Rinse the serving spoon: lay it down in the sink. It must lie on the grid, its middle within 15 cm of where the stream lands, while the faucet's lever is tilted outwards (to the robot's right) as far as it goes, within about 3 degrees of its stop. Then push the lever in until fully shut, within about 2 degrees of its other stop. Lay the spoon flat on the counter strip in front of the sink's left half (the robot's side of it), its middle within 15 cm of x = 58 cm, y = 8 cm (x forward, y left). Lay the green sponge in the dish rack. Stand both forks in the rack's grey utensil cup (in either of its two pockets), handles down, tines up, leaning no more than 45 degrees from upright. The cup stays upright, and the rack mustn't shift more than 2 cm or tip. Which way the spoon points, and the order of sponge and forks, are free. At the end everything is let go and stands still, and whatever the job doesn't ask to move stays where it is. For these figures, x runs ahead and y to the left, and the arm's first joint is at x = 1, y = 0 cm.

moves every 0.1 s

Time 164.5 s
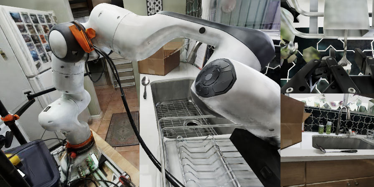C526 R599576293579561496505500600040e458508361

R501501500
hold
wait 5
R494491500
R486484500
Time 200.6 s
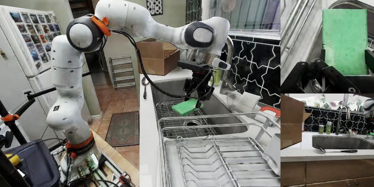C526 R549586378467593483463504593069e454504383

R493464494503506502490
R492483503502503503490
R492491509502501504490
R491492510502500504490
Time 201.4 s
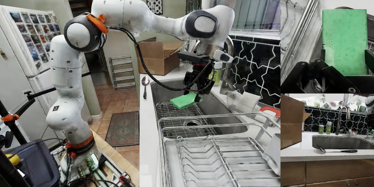C526 R547579378464592486467501594069e454503382

hold
R501501498
R501501499
hold
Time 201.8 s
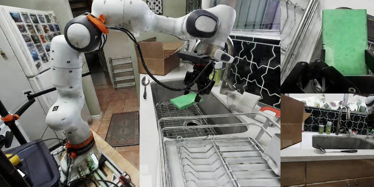C526 R547579377463592487467501594069e454503382

hold
hold
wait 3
R500490485500504499490
R501480470500507499490
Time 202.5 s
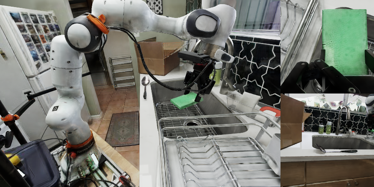C526 R548578376463592487468501595069e454504381

R501477458500509499490
R501477452500510498490
R500481454501509499490
R499487455501506499490
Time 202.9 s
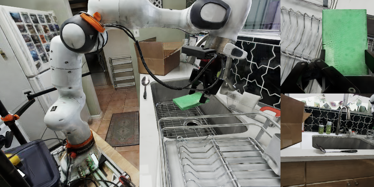C526 R547572362463593491479502598069e454504378

R499492455501504499490
R500496455501503500490
R500501454501503500490
R500504453
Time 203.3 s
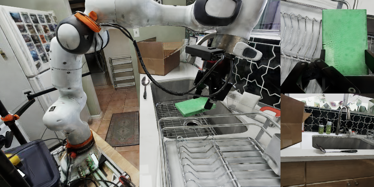C526 R547570348464593493484501599069e455504374

R500505453501502500490
R501507453501504499490
R503509452501506499490
R504510453501506498490
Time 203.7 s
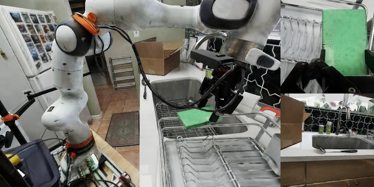C526 R545572334463593496491500600069e457506370

R506517454501508498490
R507524456500509497490
R508527461500509497490
R508535469499507497490
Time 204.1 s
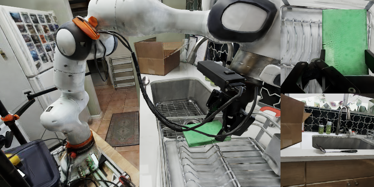C526 R545578322463593501501499600069e460509366

R508540477499506497490
R507539484499504498490
R504543491499503498490
R502545494499502498490
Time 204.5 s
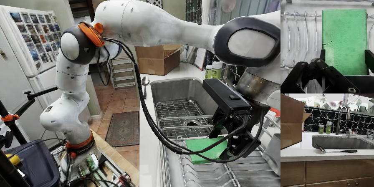C526 R547589317464593503504499600069e464512364

R500541496499502498490
R499536497
R498526498
R499518498
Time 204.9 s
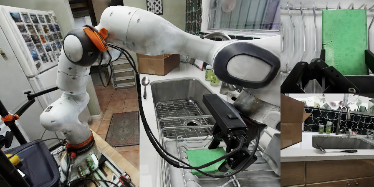C526 R547599317463593503505499600069e465513364

R499511499499501497490
R499506499499501497490
R499506499499501497519
R499506499499501497519
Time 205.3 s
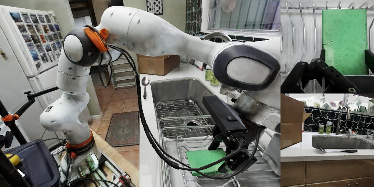C526 R547600317463593503505499600072e465513364

R499506499499501497519
R498505499499500498512
R497502500
R496499501
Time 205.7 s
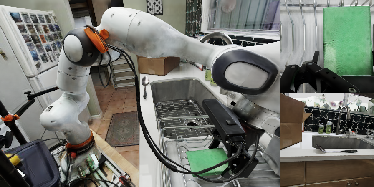C526 R548602316465594503506499600088e465513364

R497497502
R498496502
R499497502
hold
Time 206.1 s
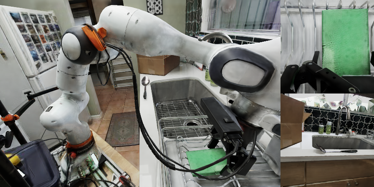C526 R547601317465594503506499600088e464512364

hold
R500502498
R500487498
R501472498
R501450499
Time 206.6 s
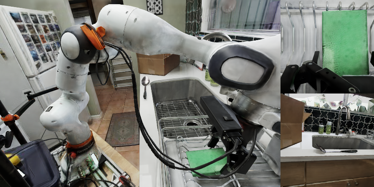C526 R547598317466594503506499600088e463511365

R500432499
R500421499
R500418499
R501443498
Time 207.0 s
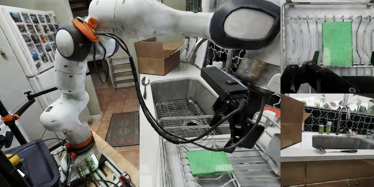C526 R547577318467594503507499600088e461509365

R502468497
R502490496500498503500
R501500495500499503500
R501502495500499503500
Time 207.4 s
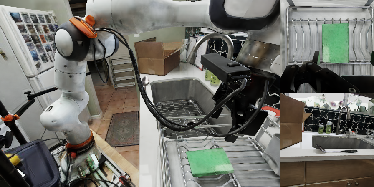C526 R547571318468595503507499600088e461509365

R501501495500499503500
R502500495500498502500
R504497495
R504496495
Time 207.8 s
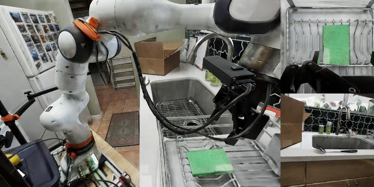C526 R547573317465594503506499600088e462511364

R502495497
R501496499
R500498500
hold
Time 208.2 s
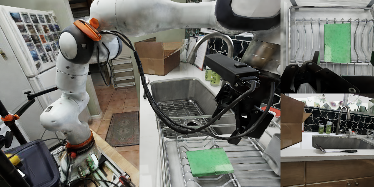C526 R547571316466594503506499600088e463511364

hold
hold
hold
hold
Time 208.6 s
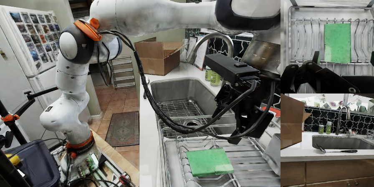C526 R547571316466594502505500600088e463511364

hold
hold
hold
hold
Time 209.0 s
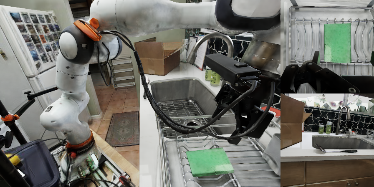C526 R547571316466594502505500600088e463511364

hold
hold
hold
hold
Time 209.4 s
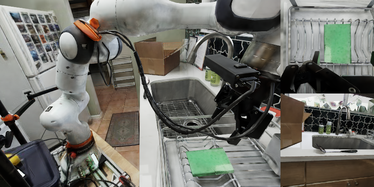C526 R547572316465594502505499600088e463511364

done
